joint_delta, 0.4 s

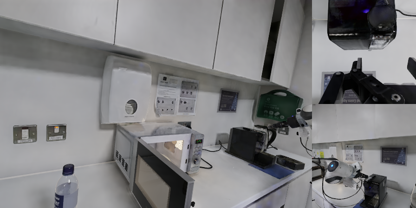R joints 13 -52 -56 -148 4 160 -53, 419 -325 305, 87 3 -49, -3 100 0, 77. Camera -103 966 483, 85 -51 -10, -50 -86 12

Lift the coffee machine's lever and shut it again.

R582537443503511567481480
